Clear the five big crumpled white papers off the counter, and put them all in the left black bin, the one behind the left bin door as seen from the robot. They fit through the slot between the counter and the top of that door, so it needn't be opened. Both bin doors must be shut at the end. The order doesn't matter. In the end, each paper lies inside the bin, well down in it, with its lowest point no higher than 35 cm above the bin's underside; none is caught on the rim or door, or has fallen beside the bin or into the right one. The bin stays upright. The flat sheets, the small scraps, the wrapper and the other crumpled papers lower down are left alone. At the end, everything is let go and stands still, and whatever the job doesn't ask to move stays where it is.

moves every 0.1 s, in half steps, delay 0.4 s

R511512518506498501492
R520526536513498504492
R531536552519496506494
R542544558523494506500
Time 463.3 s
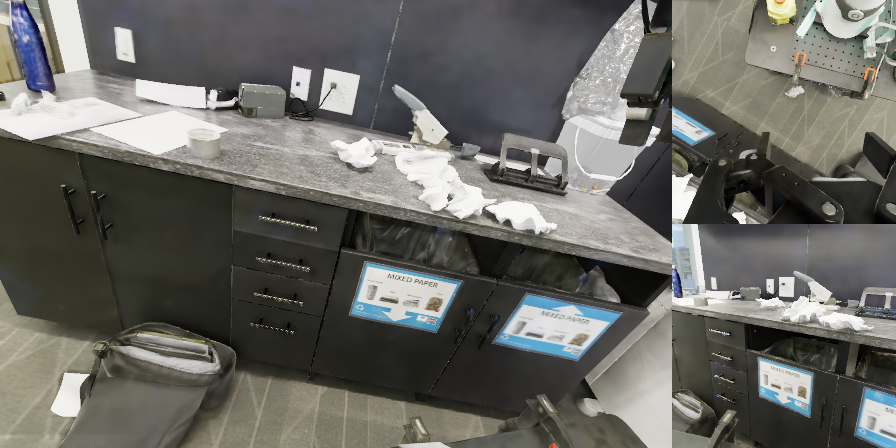C532 R594516339513597480411503455088e601449234

R546546559523492506500
R546544559526492505500
R545544557526492505500
R543542556526492505500
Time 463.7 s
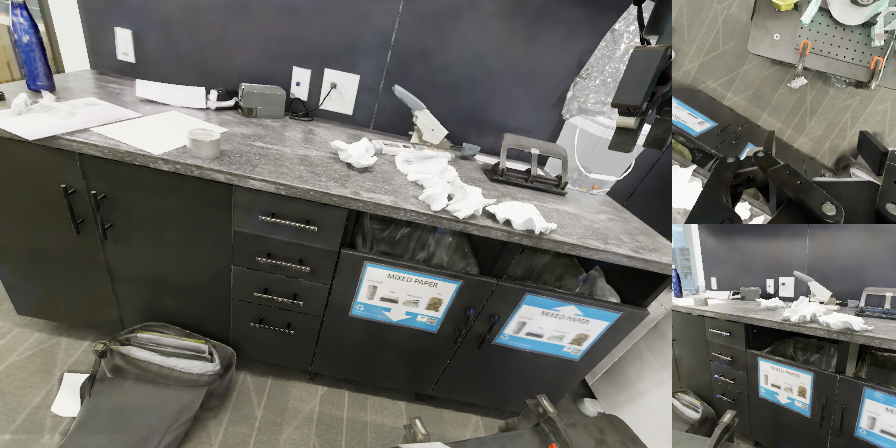C532 R595519344511598486411503455080e601449234

R543542556526492505500
R545542557528492503500
R547544557528492503500
R547544557528492501500
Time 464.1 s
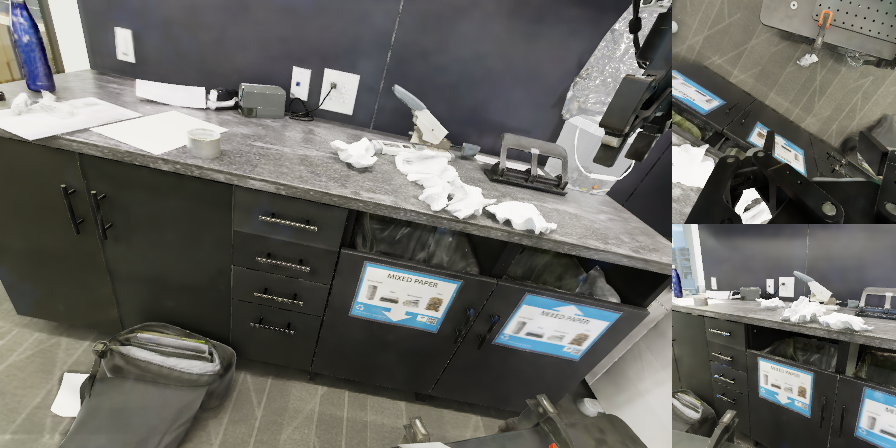C532 R601526353508600498412506453080e602449234

R545544555528492501500
R545544555531492499500
R545544555531492499500
R547544555531492499500
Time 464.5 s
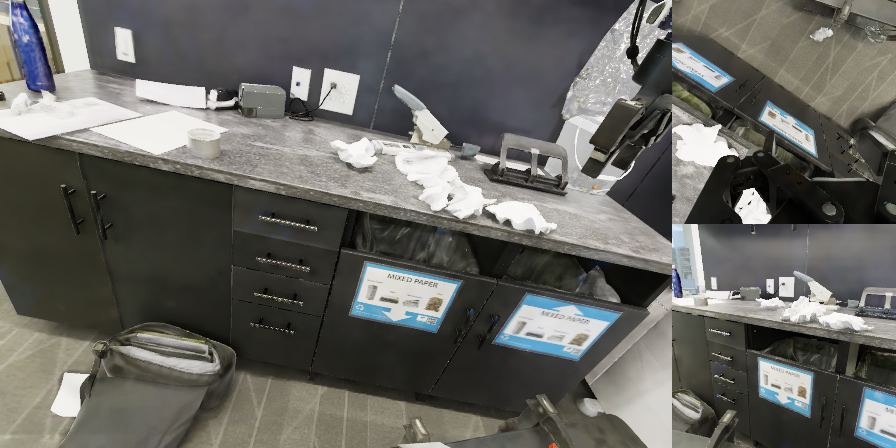C532 R606532361505599512413510452080e603449235

R547544553533494498500
R549546554533494496500
R547546553534494494500
R545548553534494494500
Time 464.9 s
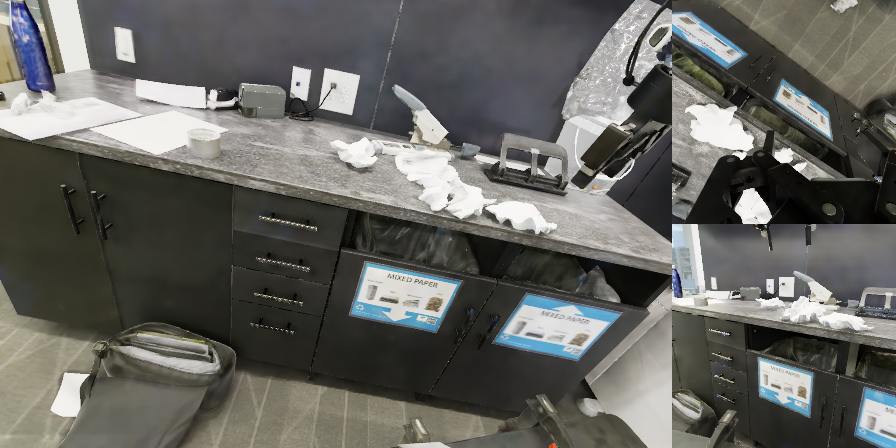C532 R612538370503596527414516452080e604448237

R545546553532494492500
R548548551532496490500
R548546551531498487500
R548548551529498485500
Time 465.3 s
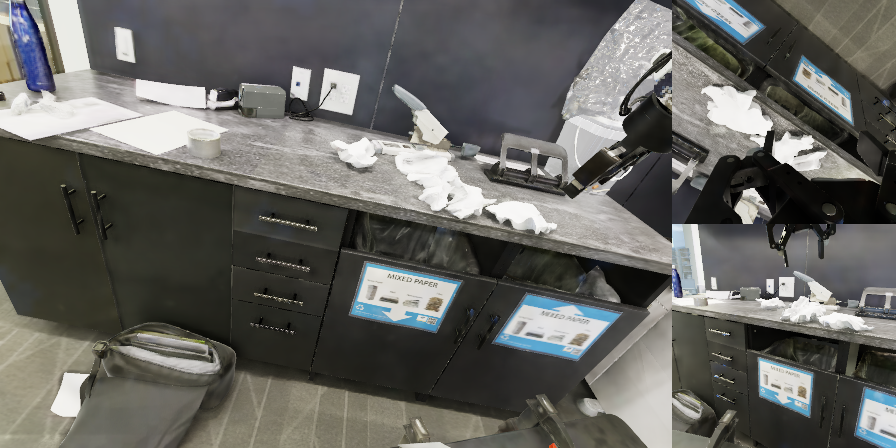C532 R619545379503589545415526454080e605447243

R545548555528500483500
R547550557526500482500
R546552559522500482500
R544554561518502481500
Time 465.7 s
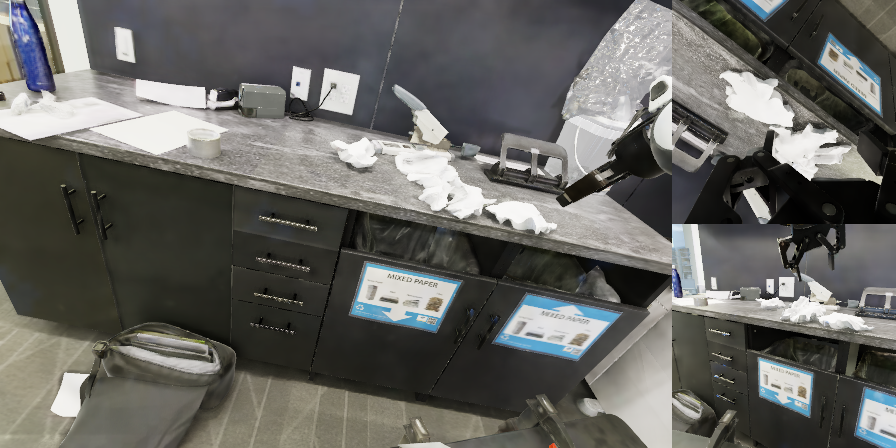C532 R624551386505582558416535458080e605445253

R547548565512502480500
R547540567507502481500
R540530560505502485500
R537522553502502486500
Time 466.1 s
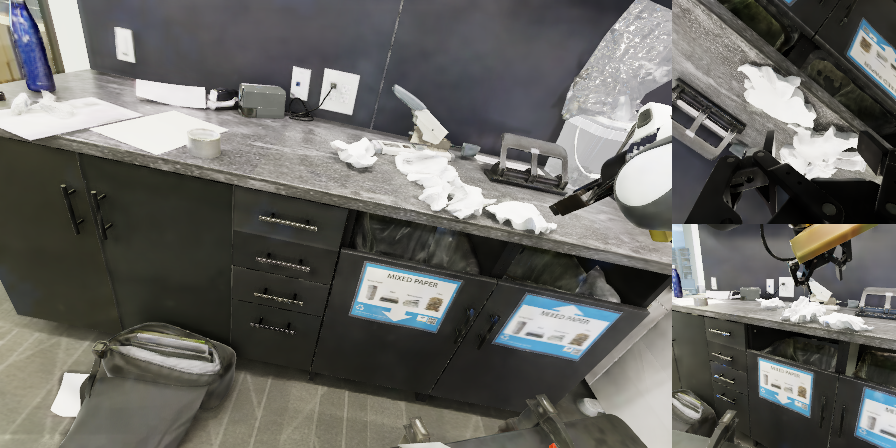C532 R629558392511573568418546464080e602445270

R534516547502502488500
R529510542502502490500
R524506537501500492500
R519504530501500492500
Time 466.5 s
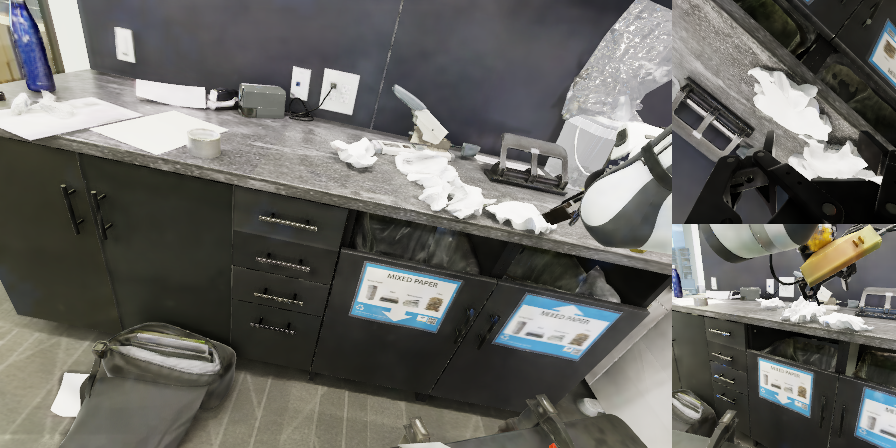C532 R633564399517570570421552467080e600448286

R515502527501500494500
R516502525501500494500
R515504527501500494500
R515504527501502494500
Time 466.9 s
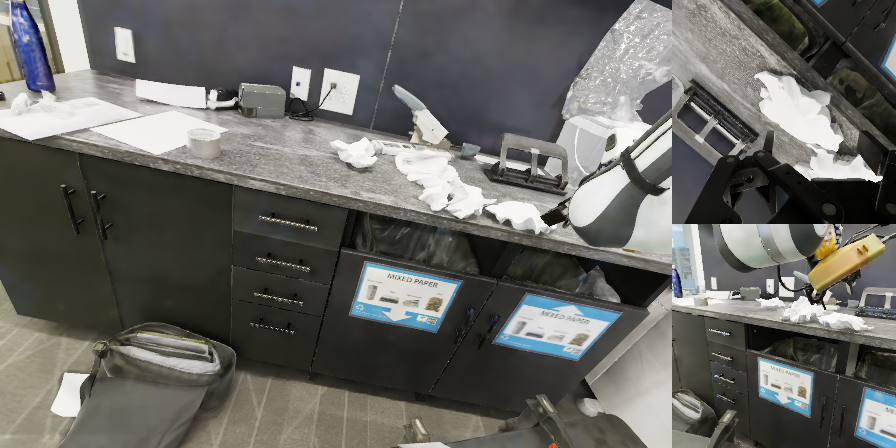C532 R637567404520570569423555467080e599451293

R514502523
R511500518
R505498515
R504496513
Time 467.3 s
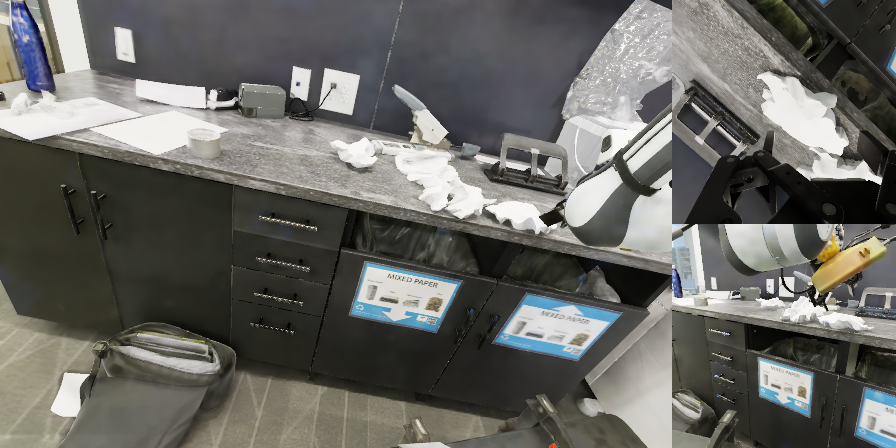C532 R638568406521570569423555467080e599452295

R504494513
R502492513
R502494511
R501496506
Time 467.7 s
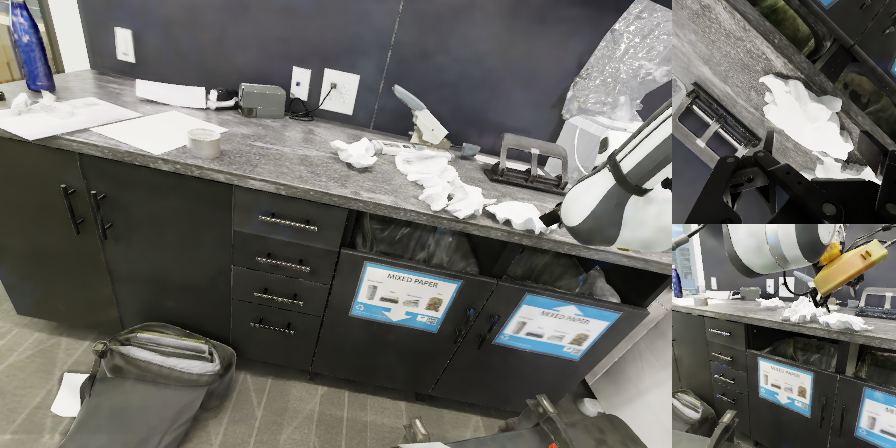C532 R639569407522570568423556468080e599452297

hold
hold
hold
hold
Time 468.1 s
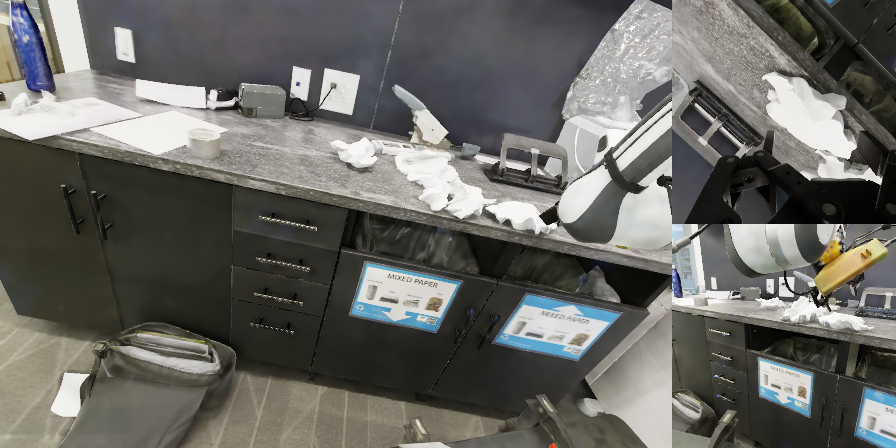C532 R639568408523569569424557468080e598453297

hold
R503518509
R503538519
R505554527
R508564534
R512566535
R514562535
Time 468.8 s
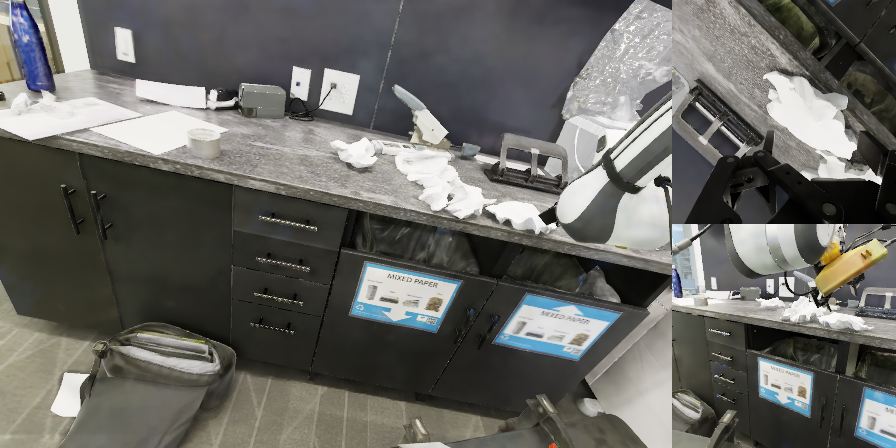C532 R639569409523569569425557468080e598454300

R513550531
R511540526
R509528520
R505520515
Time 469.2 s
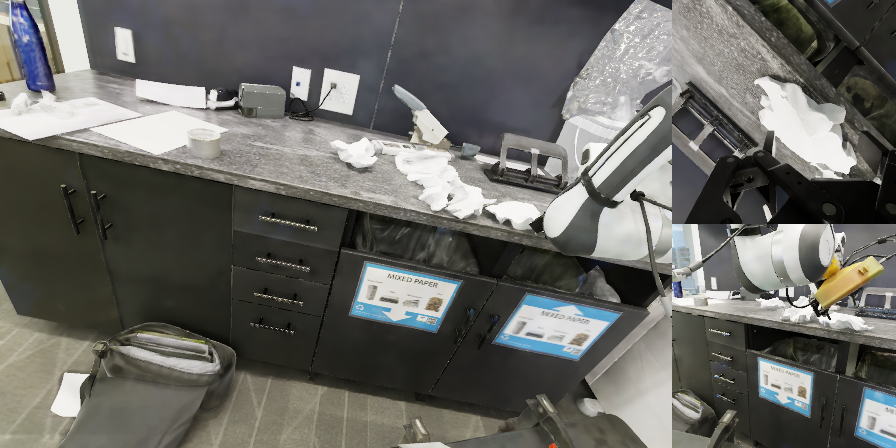C532 R640578412524569569425558467080e598459308

R504512511
R501508506
R501504504
hold
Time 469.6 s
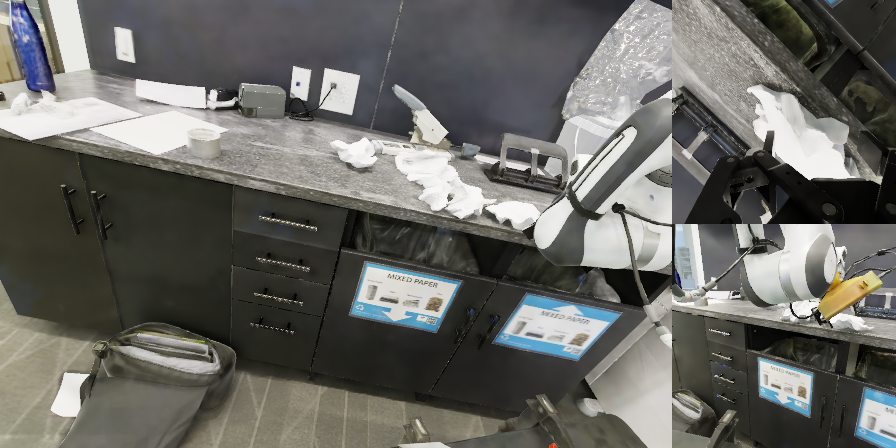C532 R641582415524569568426558468080e598463313

R500502502501500504460
R500502500501500504460
R502502500500500502460
R502502500500500502460
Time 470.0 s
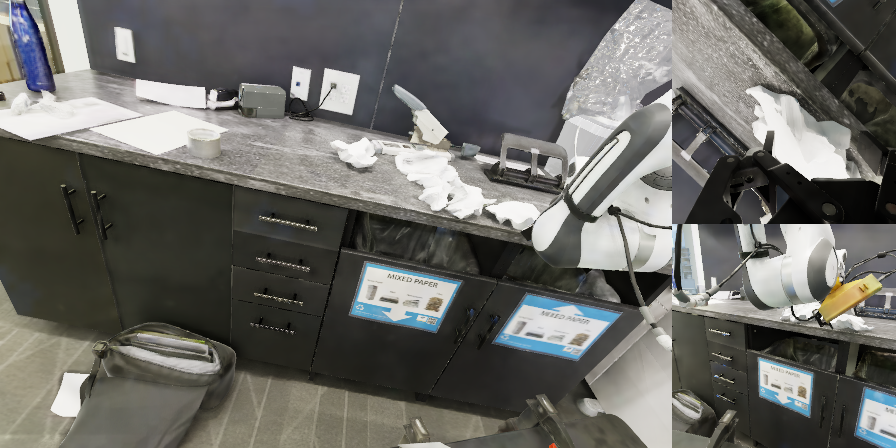C532 R641584416524569569426559468080e598464315

R500500500500500502460
R498500502500500500460
R498500500500500500460
R498500500500500500468
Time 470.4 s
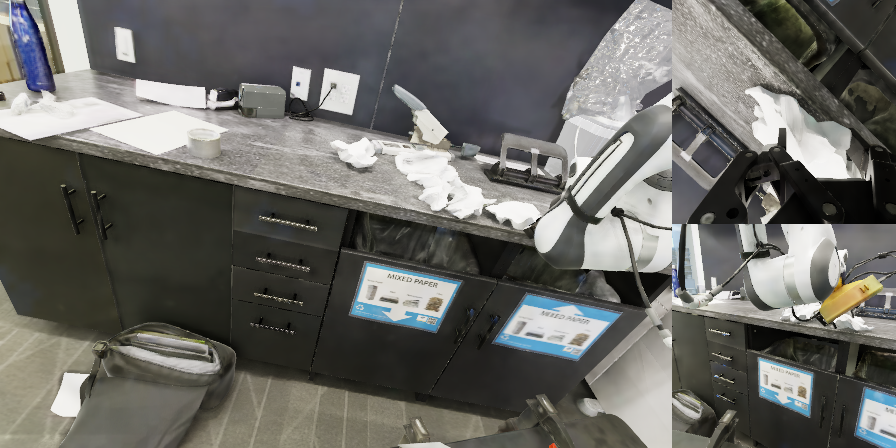C532 R642584416523569569425558468050e599464315

R498500500500500500468
R500500500500500500468
hold
hold
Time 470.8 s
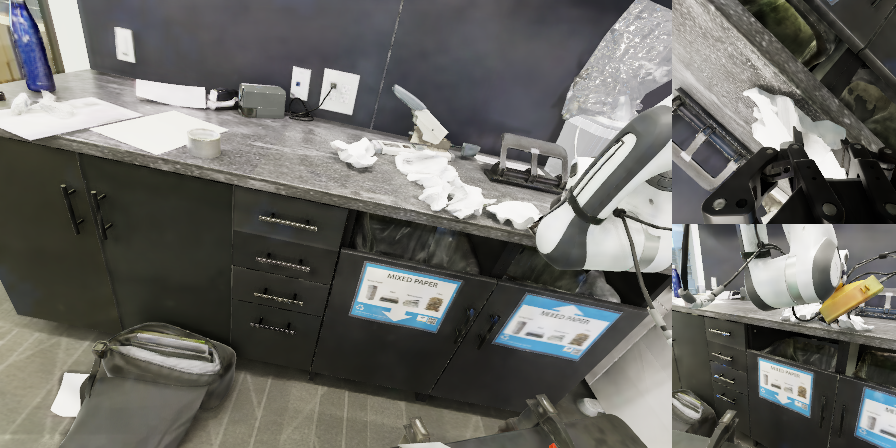C532 R642584416523569569425557468032e599464315

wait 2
R501484496
R499468492
R499440484
R499414473
R497426469
R494448464
R490474466492498499490
R489492470492498499490
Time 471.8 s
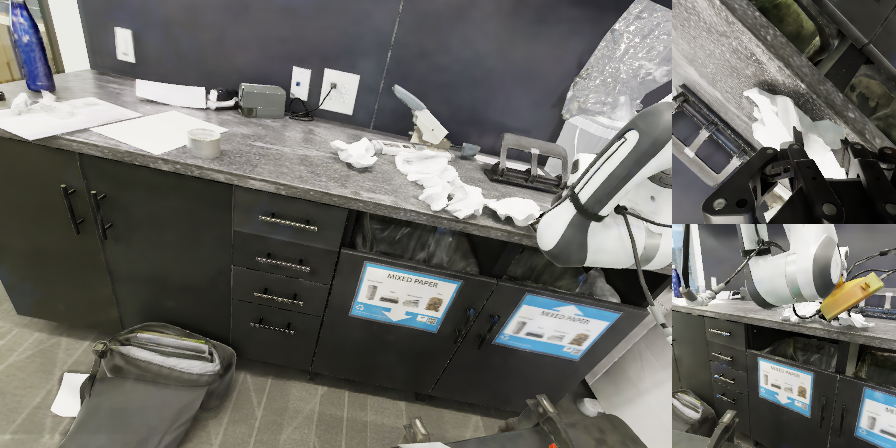C532 R642580417523567570424558469032e599463313

R491498472492498499490
R494496479
R497494485
R499494494
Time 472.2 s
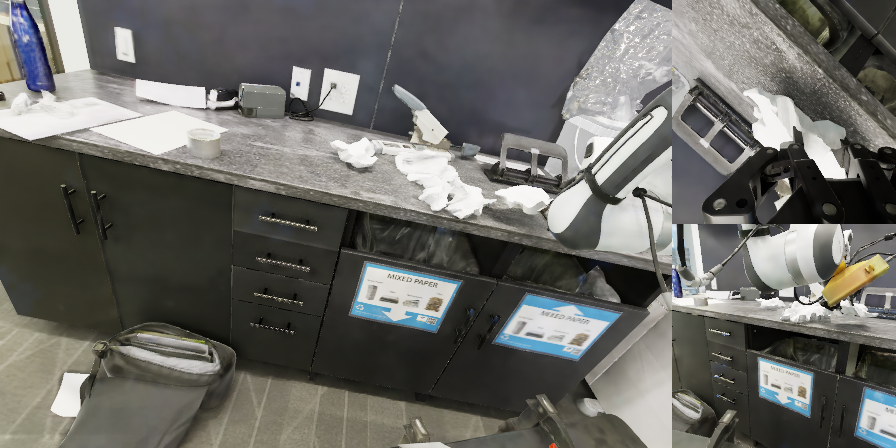C532 R642573416523567570424558470032e599458307

R502496498
hold
R503500505
R503502505
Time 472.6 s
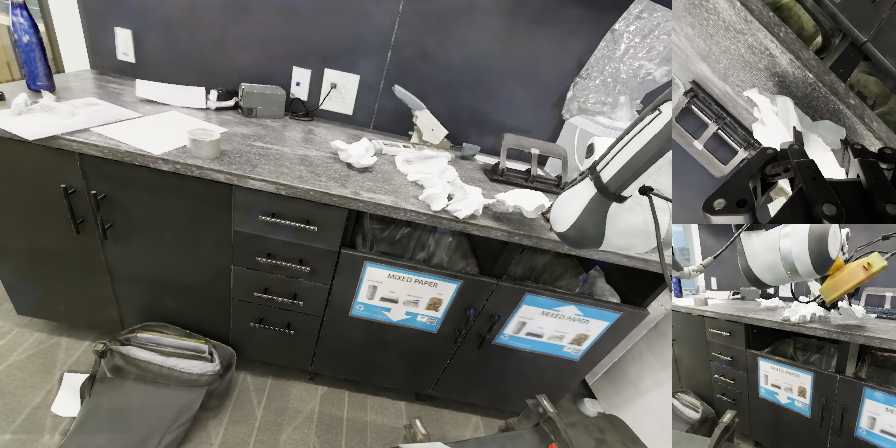C532 R641573413523569569425557468032e599457305

R503502505
R493502482501506504490
R485500461503512509490
R474500439502516511490
R466496427504516513490
R464492420506518513490
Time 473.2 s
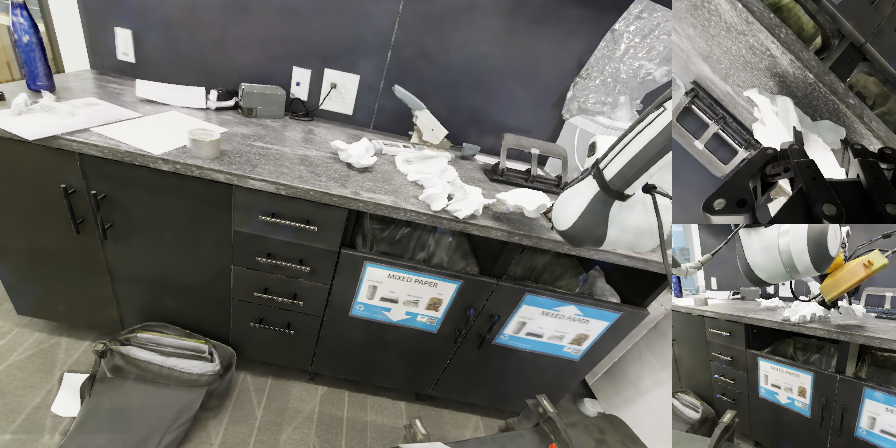C532 R641572412523569568424557468032e598456303

R464490418506518511490
R462492420506520509490
R459494424506520509490
R454498429505520507490
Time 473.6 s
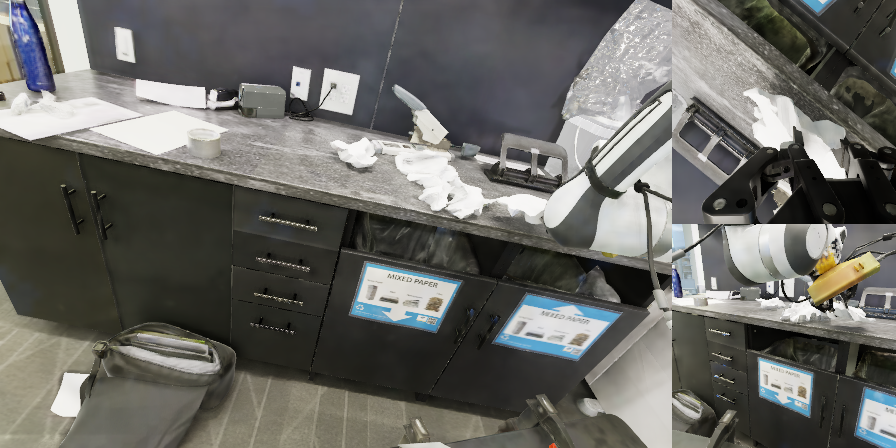C532 R638574405525571566419553474032e596454301

R455502433505520505490
R453510443502518502490
R452518451500518500490
R451528469498516500490
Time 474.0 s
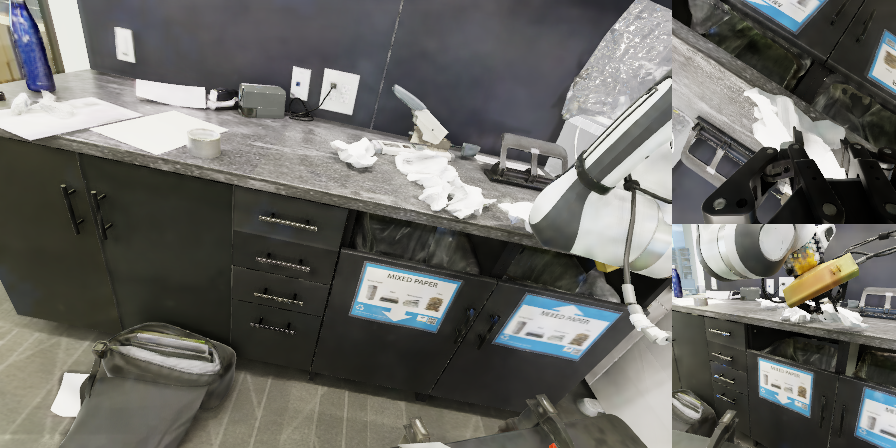C532 R632575392529572563413548485032e593451295

R452536483496514497490
R458548498495510495490
R461558511493508495490
R463564524493508495490
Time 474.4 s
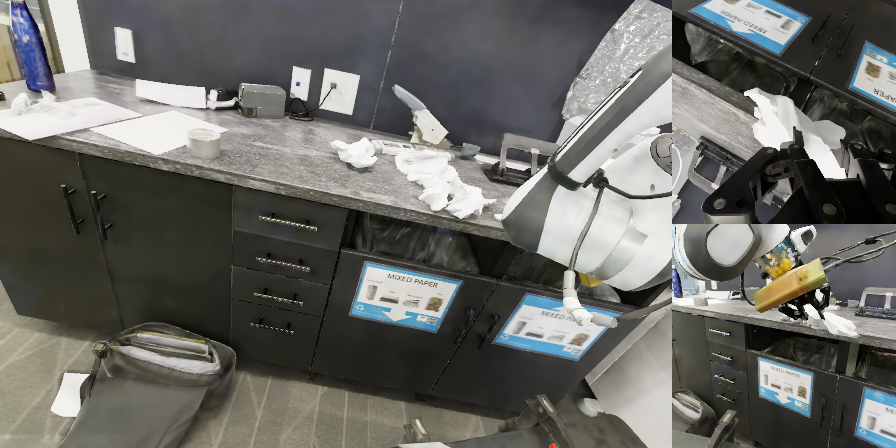C532 R625579384532574559411545493032e588451294

R463566534493508495490
R462568542493506493490
R461568546495506493490
R462568552497504493490
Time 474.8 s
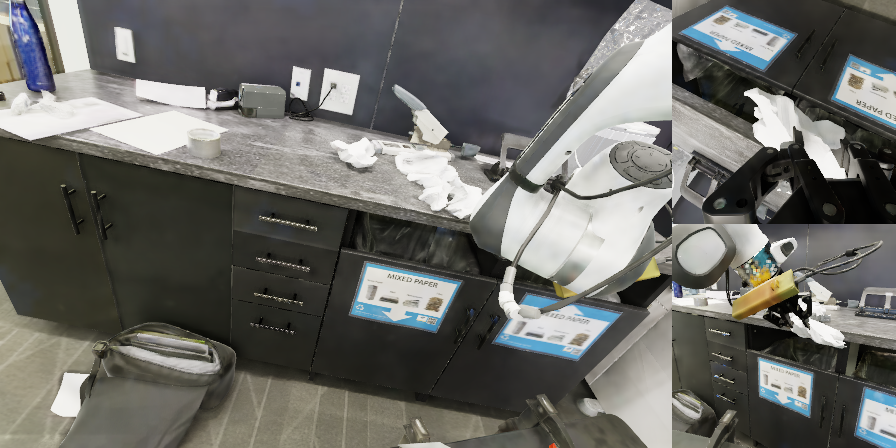C532 R617586379535577553410544495032e580454297

R465568557497504491490e410576557
R467568561499502492490e411582555
R468566565501502492490
R473564572506504491490
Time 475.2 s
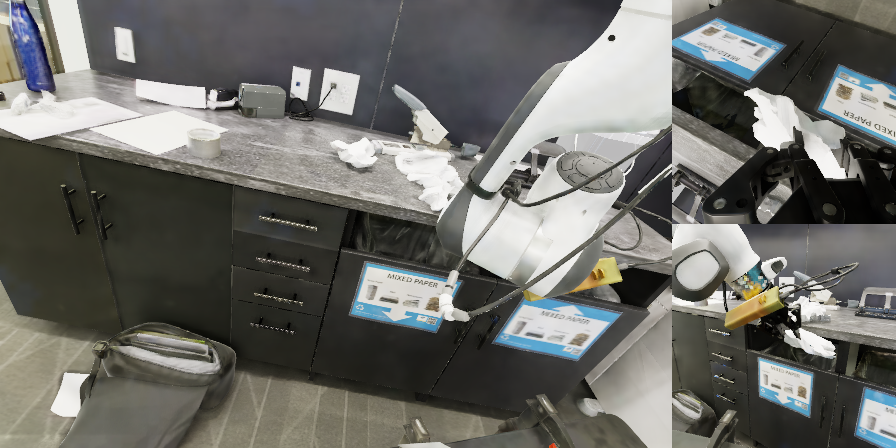C532 R611594381536579549411544495032e572459303

R480562576508506491490
R487558583510506492490
R492556588512506490490
R497550593514504490490
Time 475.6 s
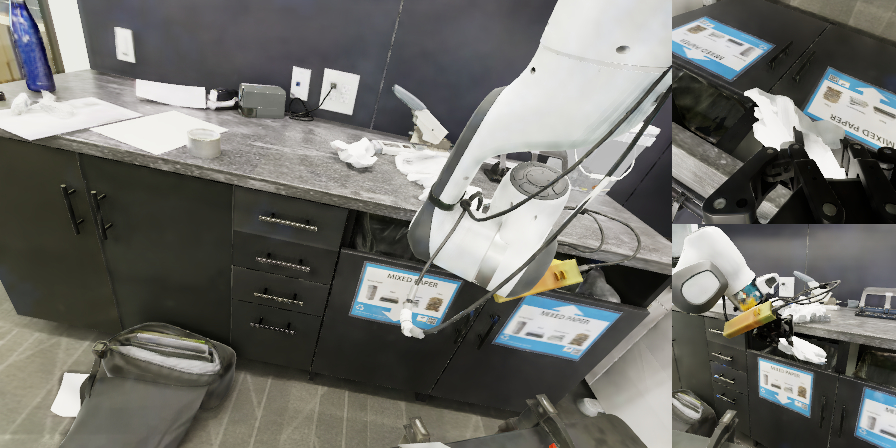C532 R603604387537580547411546493032e561468309

R499548595516504491490
R501546598518504491490e446608539
R505544598520504491490e449610536
R505542598520502489490
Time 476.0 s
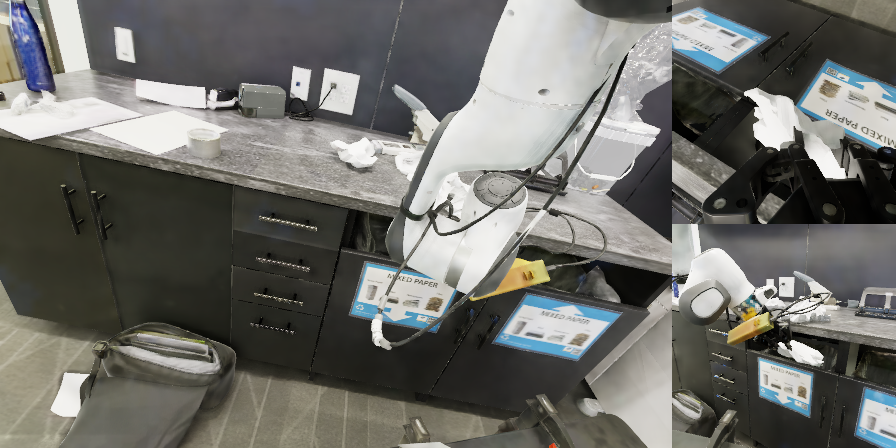C532 R600610395540578548412548494031e554477314

R501544598522500490490
R500544600522498490490
R502544600522498490490
R504542600526498489490
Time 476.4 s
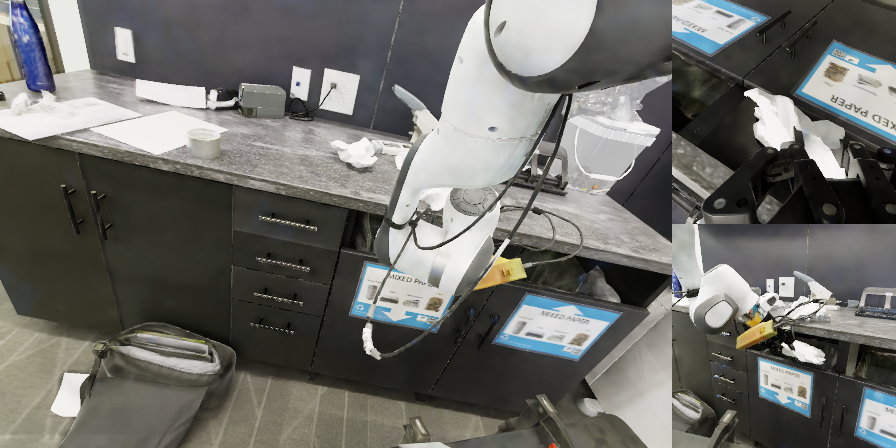C532 R600614406542574552414550498031e549487318

R506540592526498489490
R507536574524498490490
R509534565522498492490
R510530557522498492490e488594510
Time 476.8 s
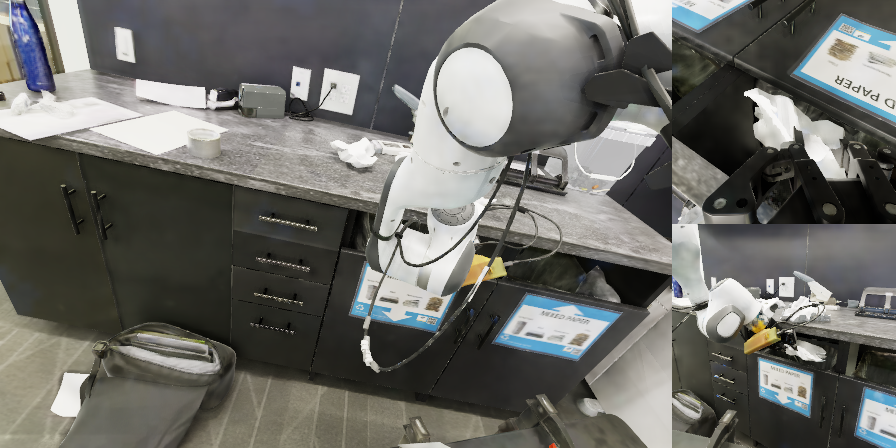C532 R599618417544569557415553501031e544499321

R511526553519498493490e489588506
R510522546518498493490
R503522537515496495490
R500522533513496496490
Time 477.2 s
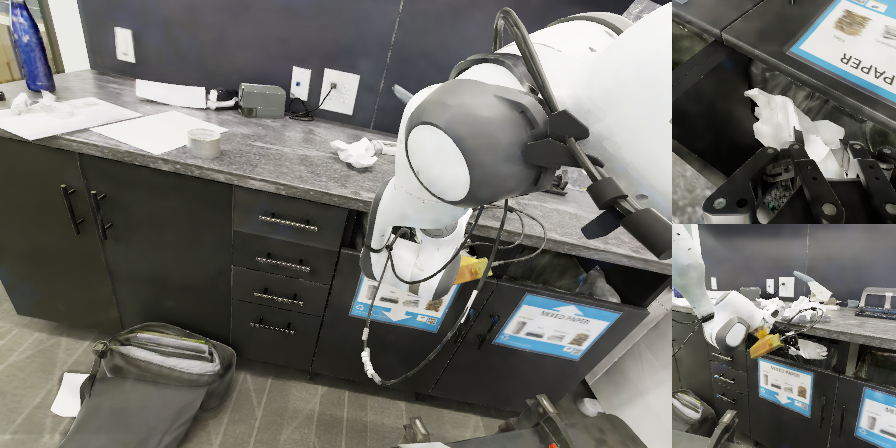C532 R598622426545563563417556504031e542510323

R501522531513496496490
R503520531513496496490e494562499
R505520531513496496490e494566499
R504520525513496496490
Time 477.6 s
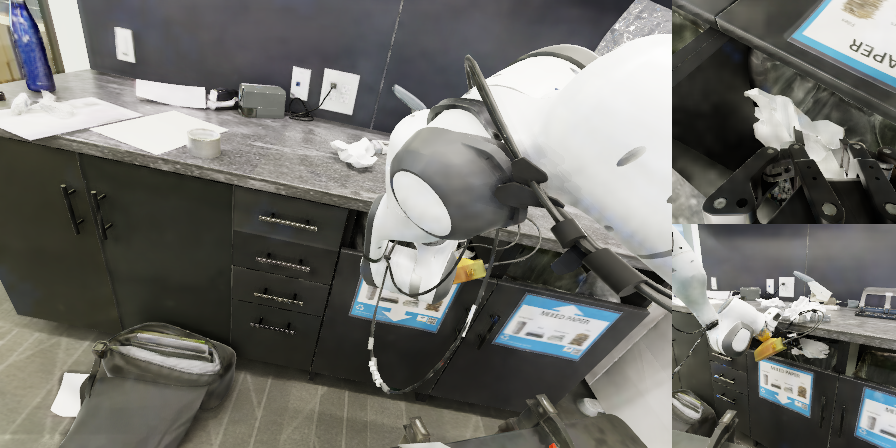C532 R599624431547558567418557507031e541518323

R501522518509496497540
R501522514507496497540
R502518513505496497540
R502516511504498499540
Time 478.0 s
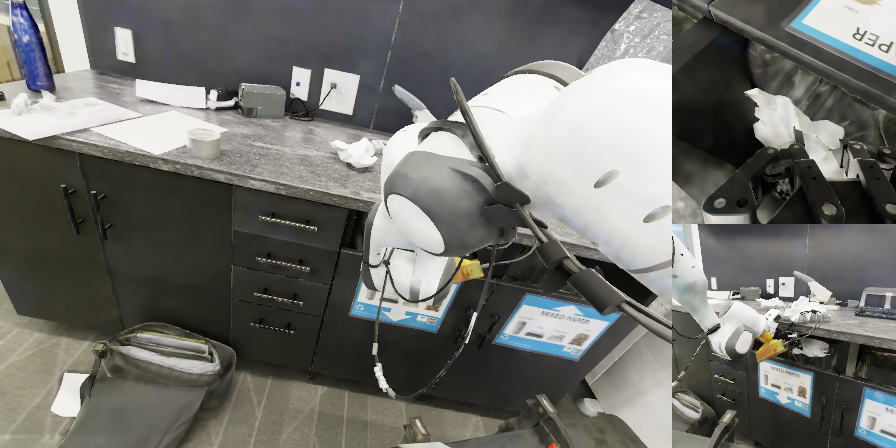C532 R599624434547555569419557509031e540521323

R503516509504498499540
R503516507504498499532
R503512505502498498524
R501506504502498498515
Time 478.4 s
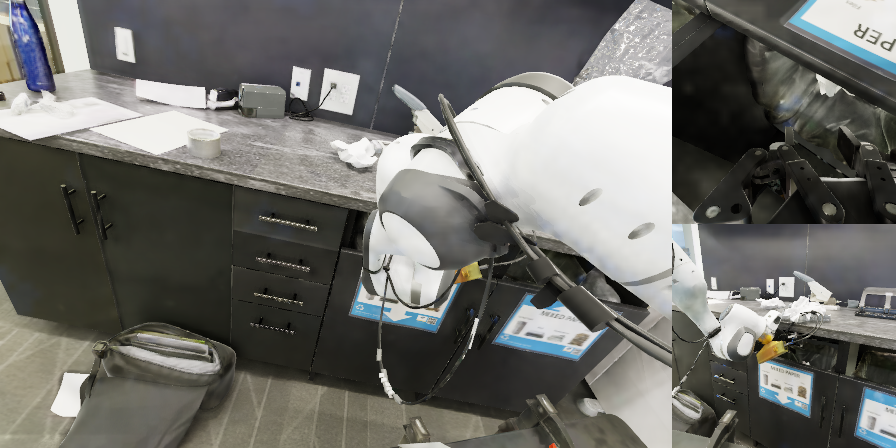C532 R599624435547554570419558509056e539525323

R502500502502500500507
R500496502
R500496502
hold
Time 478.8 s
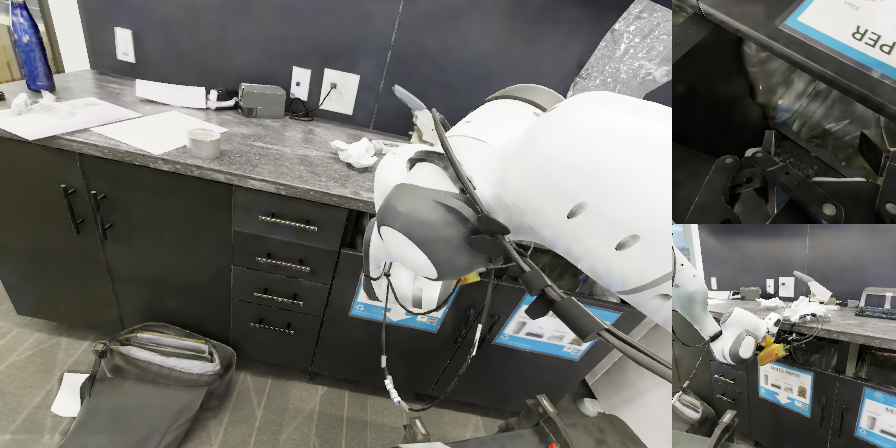C532 R599627435546553571419558509085e539527323

hold
hold
hold
hold
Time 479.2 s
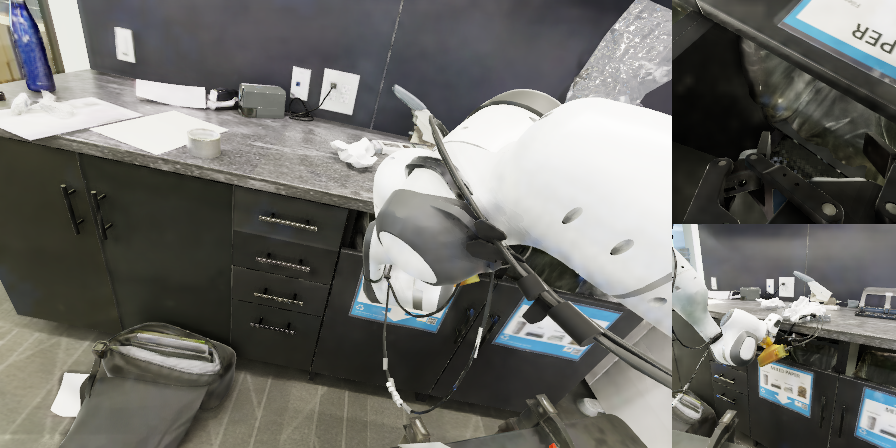C532 R599627436546552572419558510088e539528323

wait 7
R501502496
R501502496
R501500496
hold
hold
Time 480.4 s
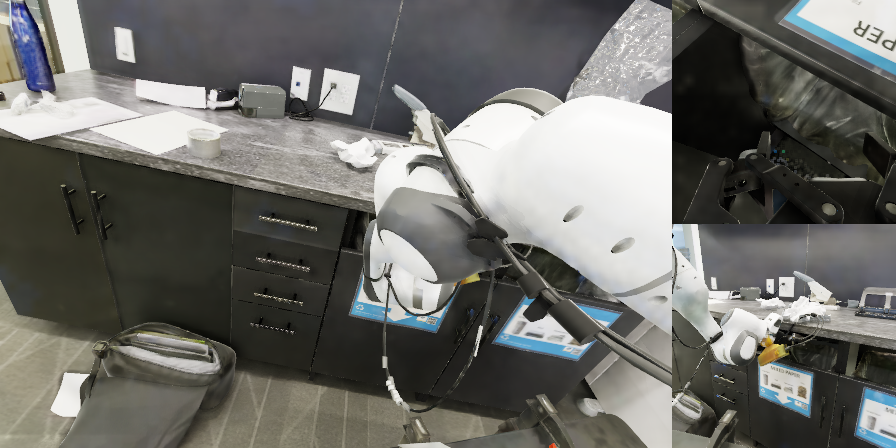C532 R599626436546552572419558510088e540528323

hold
hold
hold
hold
hold
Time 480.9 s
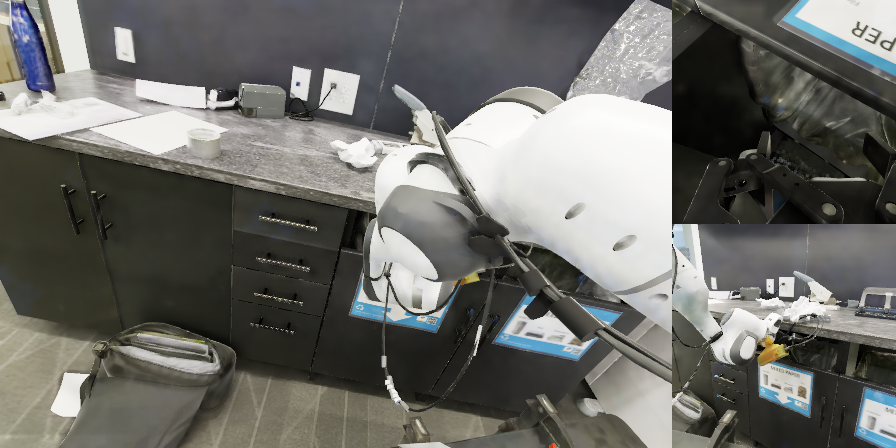C532 R599626436546552572419558510088e540527323

R482488478499502506500
R463476459498506514500
R462476461498506514500
R450462452497506518500
R445454445496506522500
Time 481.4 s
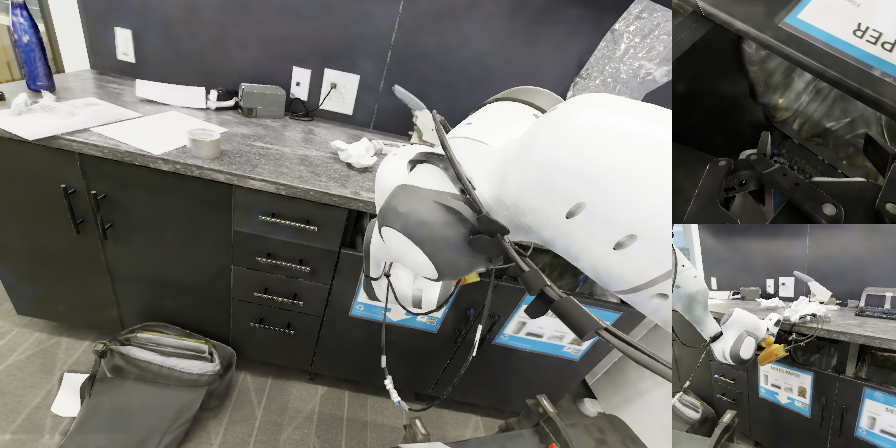C532 R599626436546552571419558510088e540526323

R451458446496506520500
R438442438495506526500e495380462
R427428432492506531500e505360452
R414410434491502539500
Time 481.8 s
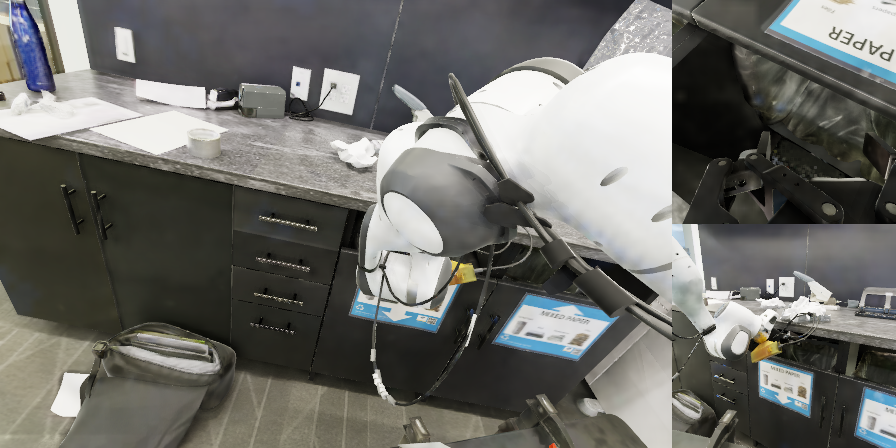C532 R594624431544557569415552511088e539518322

R405398438488500545500
R406386459485494548500
R411378476485492550500
R419382508487490550500
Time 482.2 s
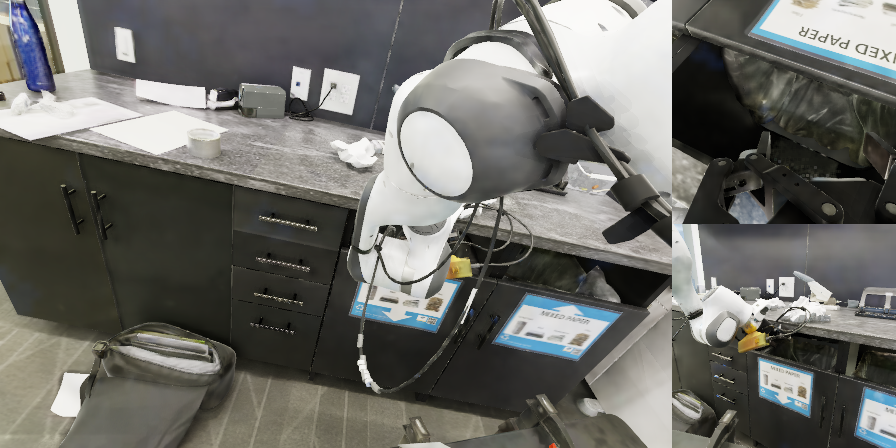C532 R582615424537564567409540512088e541500317

R429388532489490551500
R444412549490494543500
R459436560492496535500
R472468552493500525500
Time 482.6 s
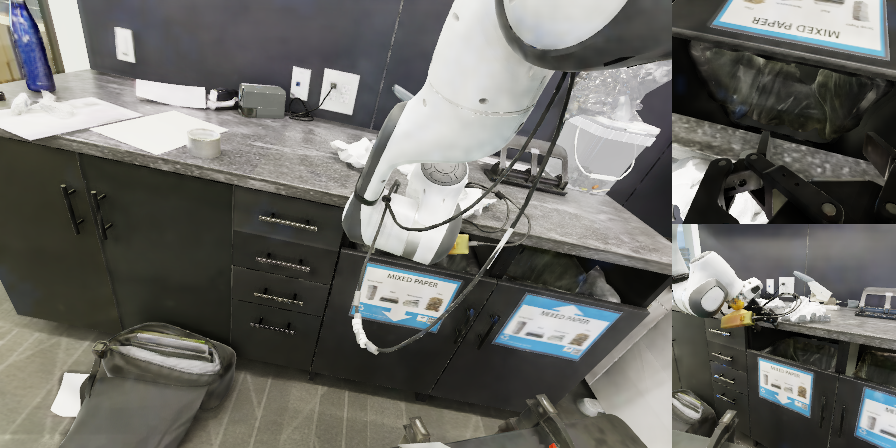C532 R566598422518574565402519505088e550478311

R471488560492500521500
R470498568492500521500
R467498579492500521500
R470496588492500521500
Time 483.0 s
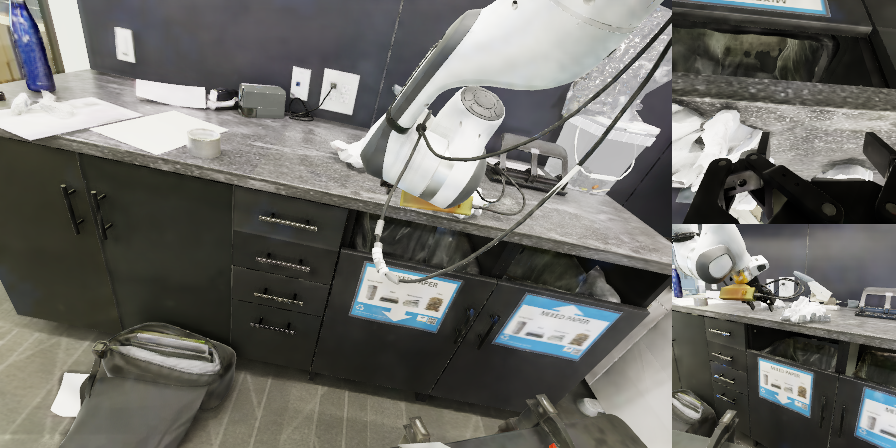C532 R558583428501578563400501500088e564466308

R474498591492502521500
R473504593493502519500
R473512595491500519500
R473518595491500519500e513558565
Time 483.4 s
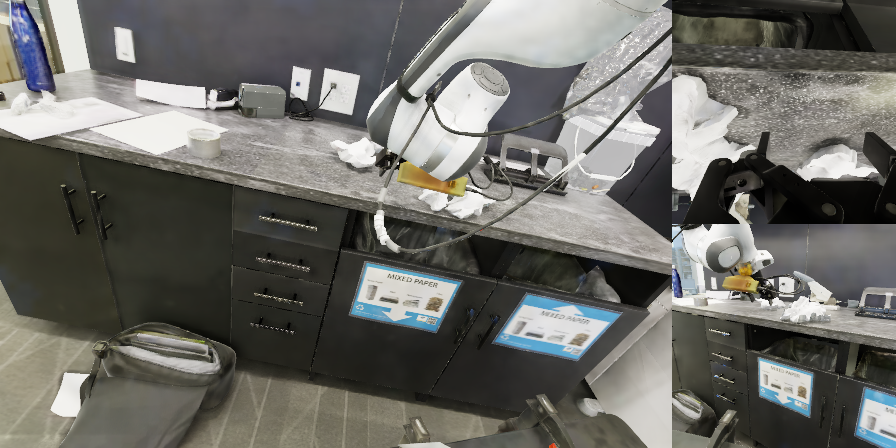C532 R552578436490578561401490497088e569465310

R475520595491500519500
R480524588491502517500
R486532577490504512500
R488536567490506510500
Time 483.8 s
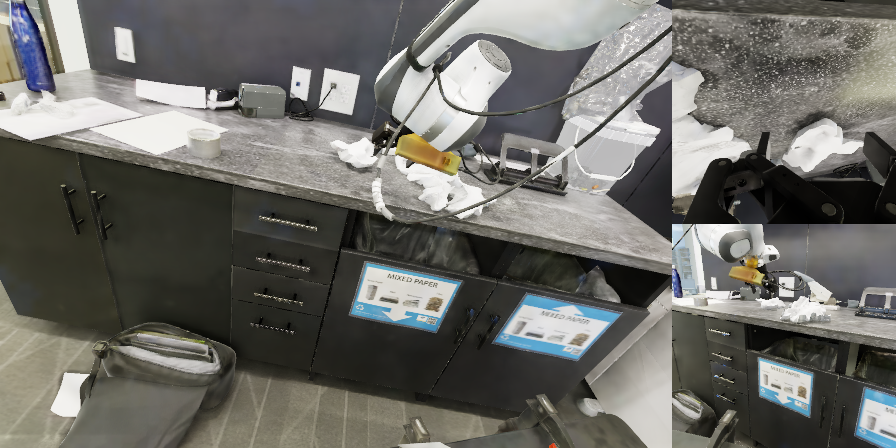C532 R547571446480578559402479495088e573466314

R488540557490506508500
R491544549491506506500
R494546544491506506500
R500548535491506504500
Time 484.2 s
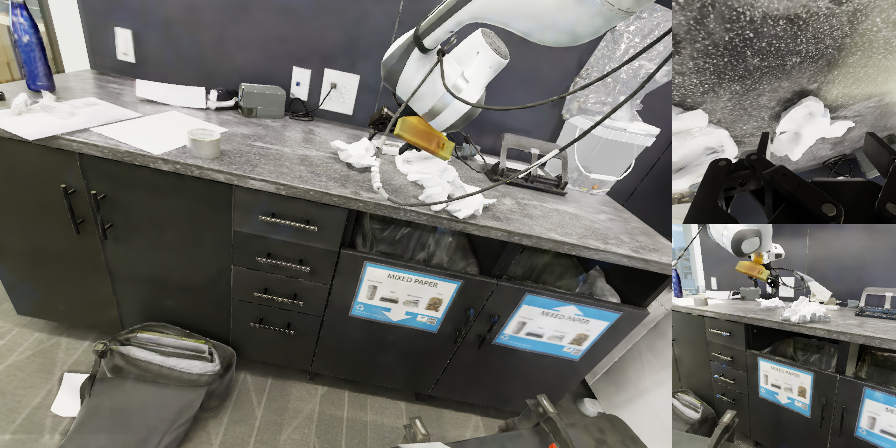C532 R543566456472577557405471492088e575470318

R502548533491506504500
R503548531491508504500
R503548531491508504500
R501548531491506504500
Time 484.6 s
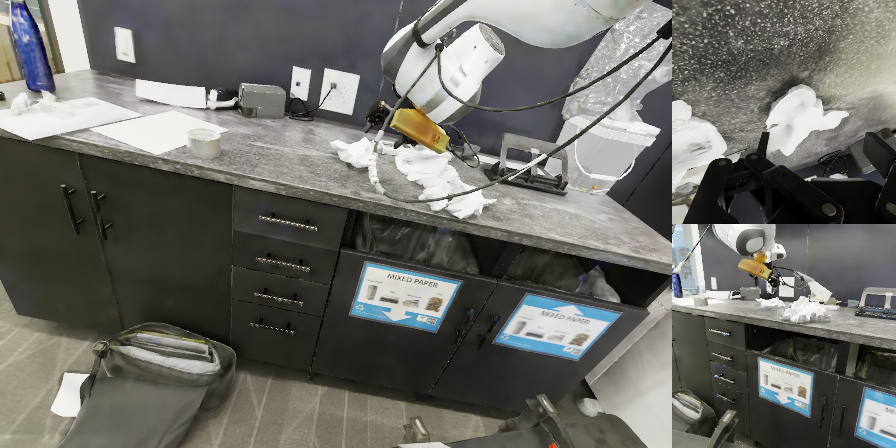C532 R540565461469577556406467492088e575473321

R502550525491506503500
R504552521491508503500
R507554518492508501500
R508556514492508501500
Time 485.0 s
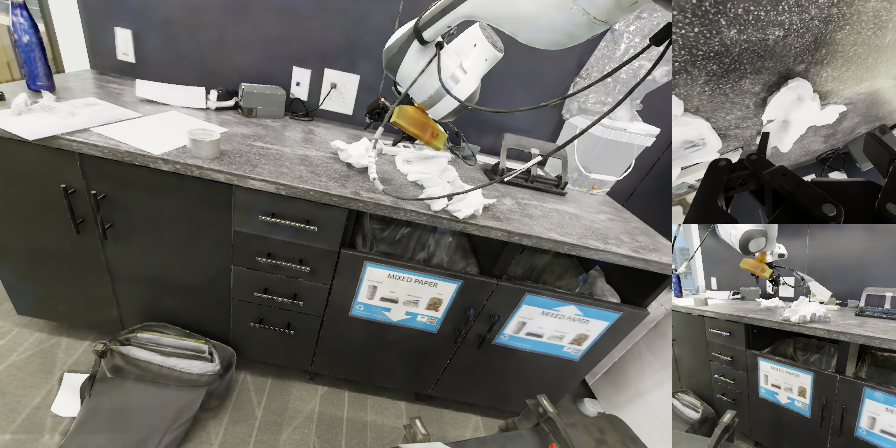C532 R539563464466576555407465491088e576475323

R508556512492508501500
R508554512490508500500
R508550512492506501500
R508540510494506499500
